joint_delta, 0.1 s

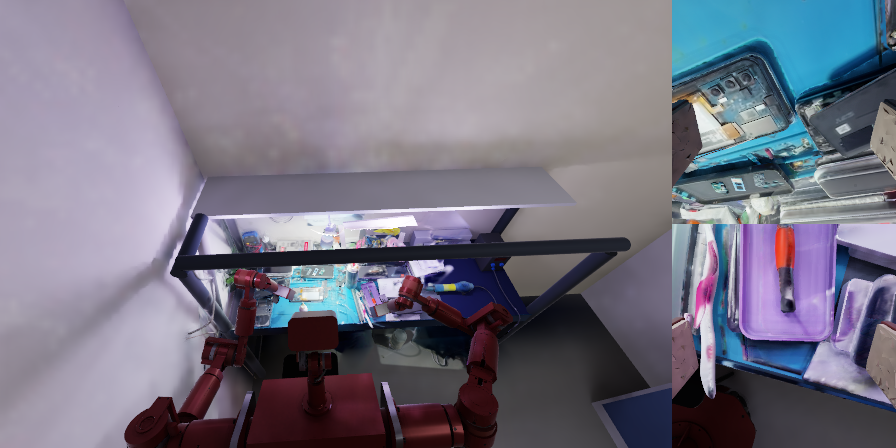R joints 5 55 34 -113 56 99 47, 437 -271 85, 36 9 -93, 25 -97 1, 74. L joints -7 97 98 68 -10 -111 9, 541 163 76, 32 -15 -94, 42 91 0, 74. Camera -62 -35 1186, 68 -4 -73, -6 -100 0

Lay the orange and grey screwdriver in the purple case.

done
